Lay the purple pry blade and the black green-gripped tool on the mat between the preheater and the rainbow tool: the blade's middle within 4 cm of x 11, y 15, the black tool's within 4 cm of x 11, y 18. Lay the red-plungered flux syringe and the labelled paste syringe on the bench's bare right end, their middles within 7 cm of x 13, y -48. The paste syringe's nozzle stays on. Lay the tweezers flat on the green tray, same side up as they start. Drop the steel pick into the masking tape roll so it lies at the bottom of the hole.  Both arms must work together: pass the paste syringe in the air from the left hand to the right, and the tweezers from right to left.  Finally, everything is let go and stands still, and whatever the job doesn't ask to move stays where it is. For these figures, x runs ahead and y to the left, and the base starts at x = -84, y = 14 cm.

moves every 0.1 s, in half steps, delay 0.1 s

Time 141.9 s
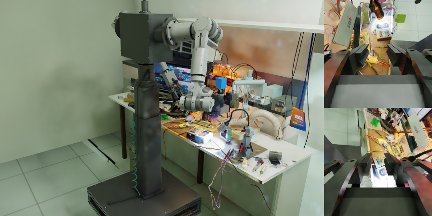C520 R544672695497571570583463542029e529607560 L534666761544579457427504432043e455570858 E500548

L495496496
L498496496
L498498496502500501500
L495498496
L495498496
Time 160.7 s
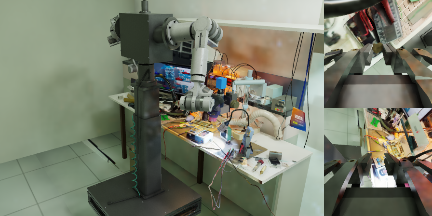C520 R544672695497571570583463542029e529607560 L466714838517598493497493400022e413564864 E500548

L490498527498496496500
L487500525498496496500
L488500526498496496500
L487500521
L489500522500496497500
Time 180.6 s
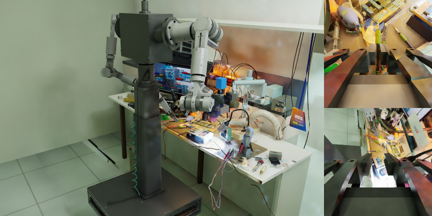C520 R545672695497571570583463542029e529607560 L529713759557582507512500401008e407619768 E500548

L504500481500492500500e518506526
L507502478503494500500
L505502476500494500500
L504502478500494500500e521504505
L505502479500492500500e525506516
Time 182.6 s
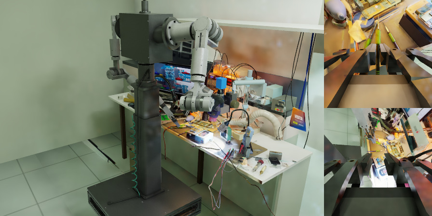C520 R544672695497571570583463542029e529607560 L531717746556582515526500404008e424621775 E500548

L501504496
L502504494500498500500e521500513
L502502494e525500516
L502502497
L502504497
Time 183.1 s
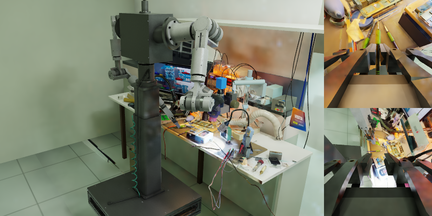C520 R544672695497571570583463542029e529607560 L532718745555582515527500404008e427621776 E500548

L504502495
L502502497
Le516500512
Le513500512
hold
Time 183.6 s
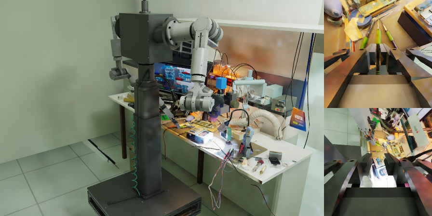C520 R544672695497571570583463542029e529607560 L532719744555582515527500404008e429621777 E500548

hold
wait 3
L500502500499498502500
L500504500
L500504500
L500506500
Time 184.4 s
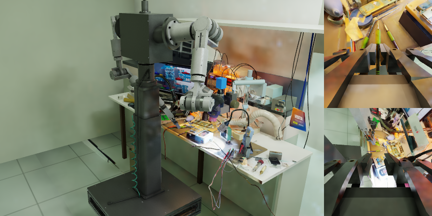C520 R544672695497571570583463542029e529607560 L532719745555582516528500404008e430621778 E500548

L501504498e519500514
L501504498e523498517
L502506501
L499506502
L499506502
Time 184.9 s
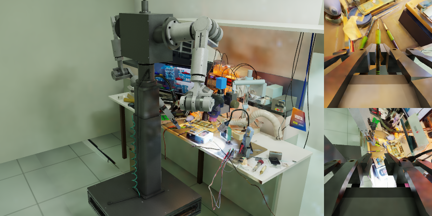C520 R544672695497571570583463542029e529607560 L532720744555582515528499404008e433621779 E500548

L500506500
L501506498e518498509
L502506501e522498511
L502506504
L500506500
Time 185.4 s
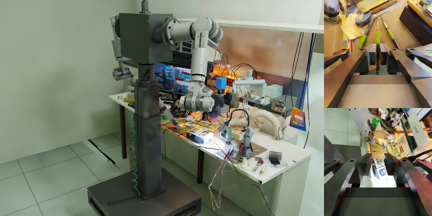C520 R544672695497571570583463542029e529607560 L532722744555582515528499404008e435621781 E500548

L500506500
L502506501
L500504500e516498505
L500504500e520498507
L502506501
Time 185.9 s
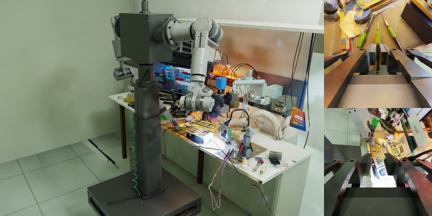C520 R544672695497571570583463542029e529607560 L532723744555582515528499404008e436621781 E500548

L502506501
hold
hold
hold
hold
L500500500502500501514
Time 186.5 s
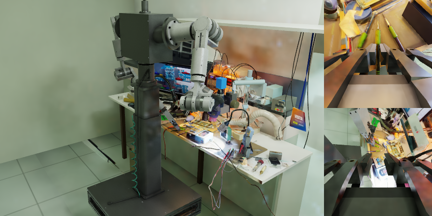C520 R544672695497571570583463542029e529607560 L532724745555582516528500404008e438621782 E500548

L500500500502500501511
L500500500500500500508
hold
hold
hold
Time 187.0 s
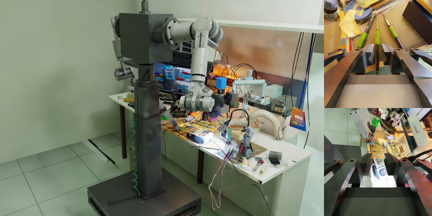C520 R544672695497571570583463542029e529607560 L532724745554582516528500404017e437621782 E500548

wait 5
L498488499
L496476499
L485458507500498500508
L475444511500500500508
L461438519500500500511
L453434523500500500508
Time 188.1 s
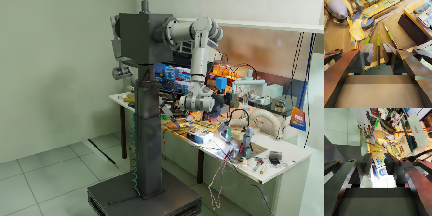C520 R544672695497571570583463542029e529607560 L528714745555582516528500404023e433621786 E500548

L459446519500500500506
L469458515
L484478508
L496496502
hold
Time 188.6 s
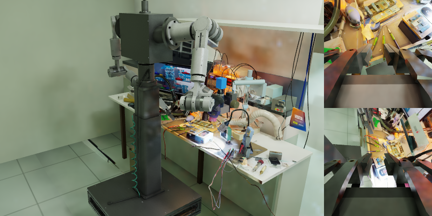C520 R544672695497571570583463542029e529607560 L521703749555582516528500404029e424621792 E500548

hold
hold
hold
hold
hold
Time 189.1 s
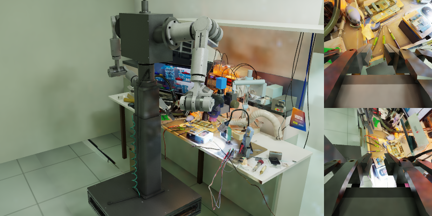C520 R544672695497571570583463542029e529607560 L521703749555582516528500404029e424621792 E500548

hold
hold
hold
hold
hold
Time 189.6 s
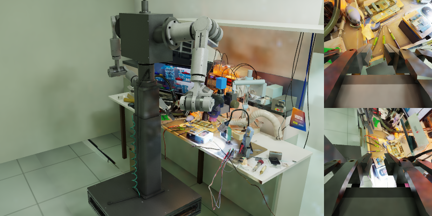C520 R544672695497571570583463542029e529607560 L521703749555582516528500404029e424621792 E500548

hold
hold
hold
hold
hold
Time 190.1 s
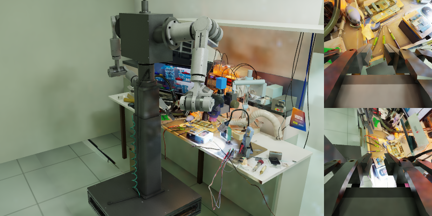C520 R544672695497571570583463542029e529607560 L521703749555582516528500404029e424621792 E500548

done
